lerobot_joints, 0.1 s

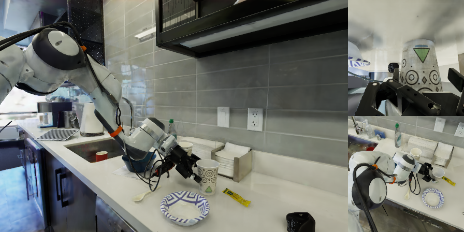R joints 44 42 -40 -106 -49 129 127, 661 -90 55, 18 -86 -48, 98 20 1, 83. Camera 107 -435 359, 73 67 -10, 68 -74 0
{"j1.pos": 44.0, "j2.pos": 42.5, "j3.pos": -40.4, "j4.pos": -106.0, "j5.pos": -49.0, "j6.pos": 129.4, "j7.pos": 127.0, "grip.pos": 100}

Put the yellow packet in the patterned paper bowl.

{"j1.pos": 47.5, "j2.pos": 37.7, "j3.pos": -39.9, "j4.pos": -106.9, "j5.pos": -46.8, "j6.pos": 123.7, "j7.pos": 125.3, "grip.pos": 100}
